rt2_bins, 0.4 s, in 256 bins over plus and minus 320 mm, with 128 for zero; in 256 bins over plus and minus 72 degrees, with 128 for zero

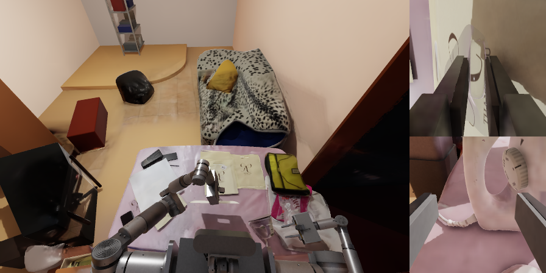R 239 -404 130, -15 93 -33, 99 16 0, 46. L 346 -3 298, -9 -27 -96, -99 -2 10, 8. Camera -58 43 1238, 68 4 -74, 6 -100 0

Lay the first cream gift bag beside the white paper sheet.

0 128 128 128 128 128 128 106 129 128 128 128 128 128 255
